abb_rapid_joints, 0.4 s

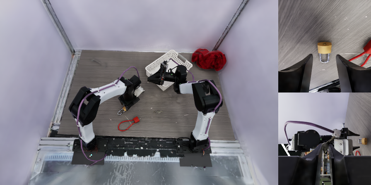R joints 13 115 56 57 -66 89, 370 -42 175, 17 98 0, -2 0 -100, 14. L joints -40 106 73 -53 0 8, 244 107 42, 5 -5 -100, -75 -67 0, 47. Camera -138 22 933, 48 0 -88, 1 -100 1
T_ROB_R: MoveAbsJ [13.1,115.3,56.5,57.3,-66.5,89.4], vmax, fine, tool0;
T_ROB_R: g_MoveTo 14.4;
T_ROB_L: MoveAbsJ [-39.8,105.8,72.9,-52.7,0.3,8.3], vmax, fine, tool0;
T_ROB_L: g_MoveTo 47.3;

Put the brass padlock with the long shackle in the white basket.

T_ROB_R: g_MoveTo 0.0;
T_ROB_L: MoveAbsJ [-40.0,108.6,71.1,-49.4,-0.1,8.2], vmax, fine, tool0;
T_ROB_L: g_MoveTo 48.1;
